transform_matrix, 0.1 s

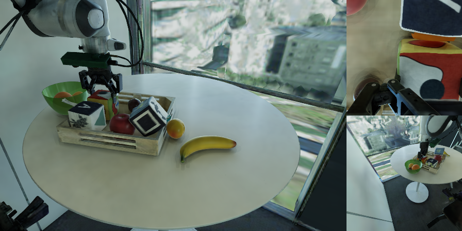R 593 162 63, -3 -1 -100, -40 92 0, 71. Camera 166 -416 398, 72 48 -50, 57 -82 3
matrix: -0.917 -0.399 -0.026 0.593 -0.399 0.917 -0.015 0.162 0.030 -0.003 -1.000 0.063; gripper: 0.071

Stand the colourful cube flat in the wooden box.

matrix: -0.909 -0.416 -0.003 0.603 -0.416 0.909 0.002 0.162 0.002 0.003 -1.000 0.062; gripper: 0.031
